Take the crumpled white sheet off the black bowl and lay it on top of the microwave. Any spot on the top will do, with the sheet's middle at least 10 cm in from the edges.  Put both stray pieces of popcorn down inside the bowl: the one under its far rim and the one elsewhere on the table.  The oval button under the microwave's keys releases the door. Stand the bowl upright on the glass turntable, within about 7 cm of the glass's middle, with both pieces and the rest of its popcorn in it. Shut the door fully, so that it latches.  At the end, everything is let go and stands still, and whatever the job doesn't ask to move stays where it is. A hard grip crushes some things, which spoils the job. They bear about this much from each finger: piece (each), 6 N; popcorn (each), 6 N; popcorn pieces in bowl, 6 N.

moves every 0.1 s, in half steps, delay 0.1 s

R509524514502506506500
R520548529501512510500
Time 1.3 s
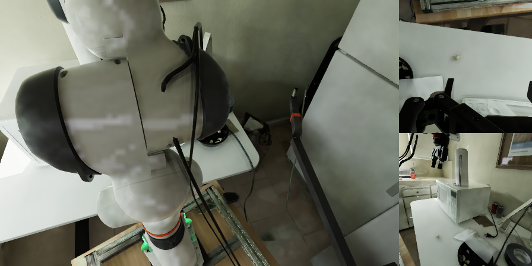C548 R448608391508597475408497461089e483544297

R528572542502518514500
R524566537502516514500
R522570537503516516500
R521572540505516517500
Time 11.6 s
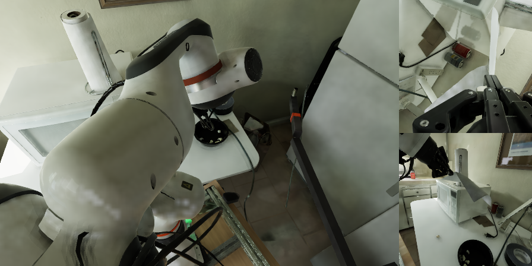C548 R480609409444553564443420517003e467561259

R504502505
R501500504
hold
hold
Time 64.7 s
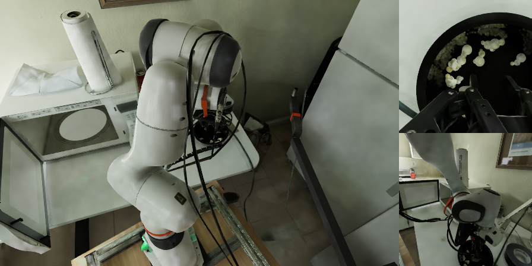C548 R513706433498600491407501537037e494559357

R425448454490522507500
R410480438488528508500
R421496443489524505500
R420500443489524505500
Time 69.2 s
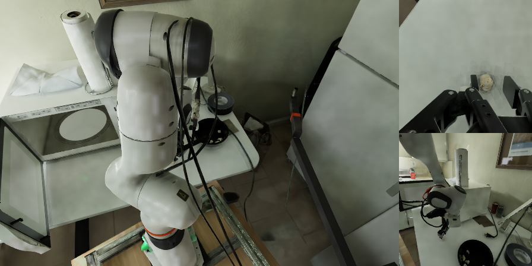C548 R467710397482595474420501561037e480550348

R501532497501492502500
R501532497500492500500
R501532497500492500500
R504526501498494501494
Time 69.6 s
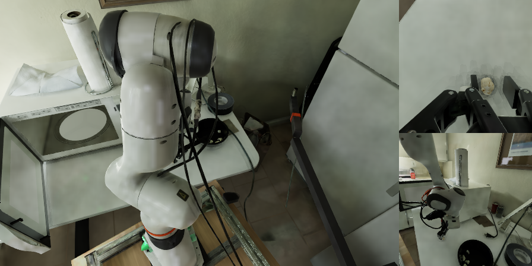C548 R466713396482595475420501560037e481551350

R504520501498494501494
R508516504498496501495
R508514506
R508514506
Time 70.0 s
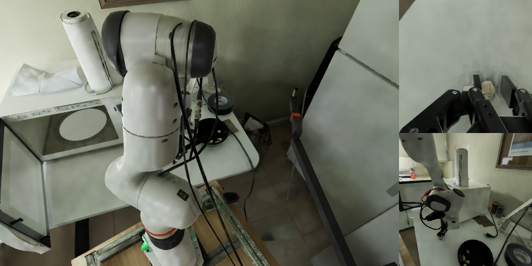C548 R466714395482595474419501559031e482552351

R506514506
R504514507
R502510508
R500506506
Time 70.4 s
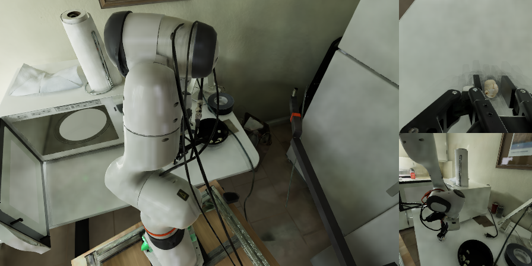C548 R467715395483595474419501558031e483553352

R499502504
hold
hold
hold
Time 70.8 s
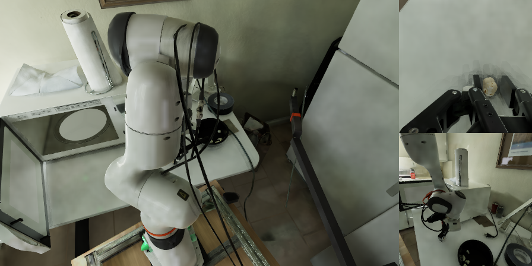C548 R467716396482595473418501558031e483554354

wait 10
R501498497502500499494
R501498497502500499494
R501498497502500499495
hold
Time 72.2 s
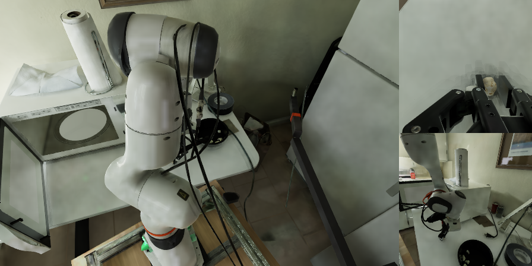C548 R467716396482595474418501558025e483554354

hold
hold
hold
hold
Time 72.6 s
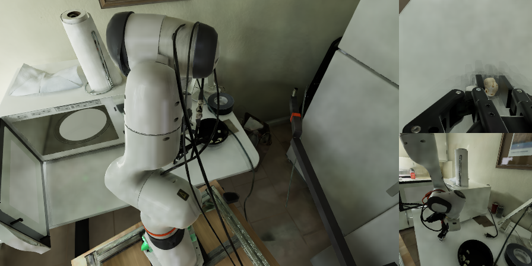C548 R467716396483595474418501558025e483553353

hold
hold
R498500501498500501493
R498500501498500501493
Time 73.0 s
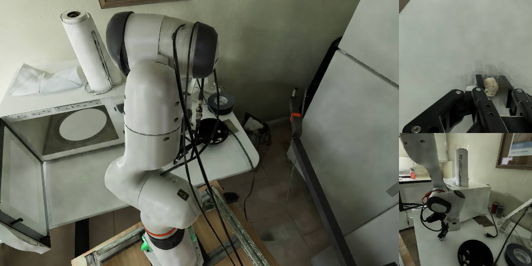C548 R467716396483595474418501558025e483553353

R498500501498500501495
hold
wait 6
R502472508
R507446517
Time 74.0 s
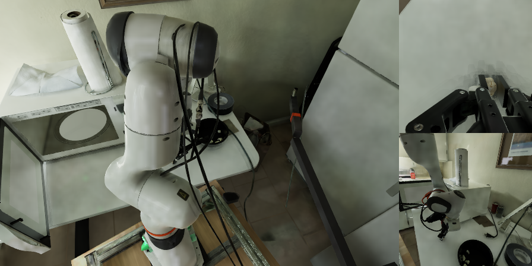C548 R467716396483595474418501558018e483553353

R529434533502500499500
R548430546506502498500
R559440547506504498500
R566450551506504498500
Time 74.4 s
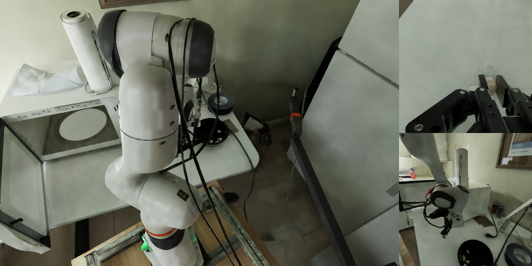C548 R470708401483595474418501558018e481551349

R572460551506506498500
R573466553506504498500
R577470553505504496500
R580470555505504494500
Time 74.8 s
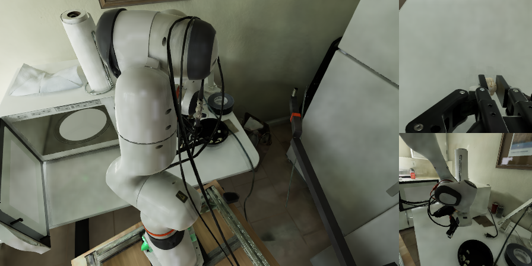C548 R478702408483596478420500560018e482549346

R580472555505504494500
R580482557505504494500
R583494558505504494500
R581504559505504496500
